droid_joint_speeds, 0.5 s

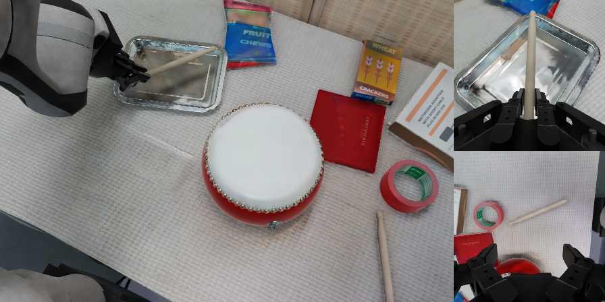R joints 0 -41 -1 -153 0 113 45, 337 -258 312, 2 1 -100, -100 3 -2, 85. L joints -1 18 21 -139 -89 143 92, 497 364 59, 47 -39 -79, -63 -78 1, 15. Camera 106 -24 783, 37 16 -91, 41 -91 0

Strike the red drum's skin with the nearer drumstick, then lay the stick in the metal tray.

[0.00, 0.00, 0.00, 0.00, 0.00, 0.00, 0.00, 0.00, 0.00, 0.13, 0.00, 0.05, -0.14, -0.04, 0.14, 1.00]
